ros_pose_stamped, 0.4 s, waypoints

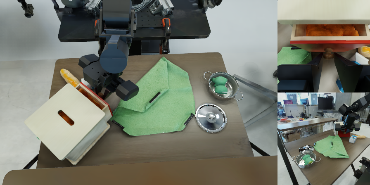R 529 -75 58, 42 -36 -83, -64 -77 0, 19. Camera 776 36 563, -45 0 -89, 0 100 0
pose: {position: {x: 0.5288, y: -0.0752, z: 0.0583}, orientation: {x: 0.900, y: -0.325, z: 0.272, w: 0.100}}
gripper: {position: 0.0193}

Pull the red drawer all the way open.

pose: {position: {x: 0.5104, y: -0.0601, z: 0.0575}, orientation: {x: 0.899, y: -0.327, z: 0.273, w: 0.100}}
gripper: {position: 0.0079}
